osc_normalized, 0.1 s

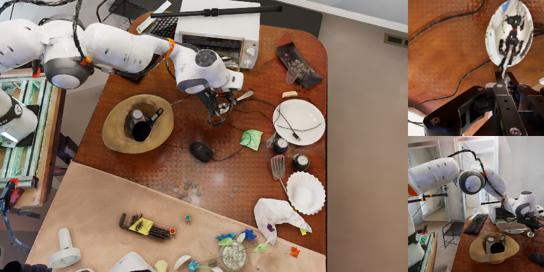R 837 91 48, 35 8 -93, -44 89 -9, 9. Camera 660 -554 1078, 4 43 -90, 100 -8 0

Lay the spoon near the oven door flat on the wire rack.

[-0.011, -0.007, 0.101, 0.039, 0.011, -0.085, 1.00]
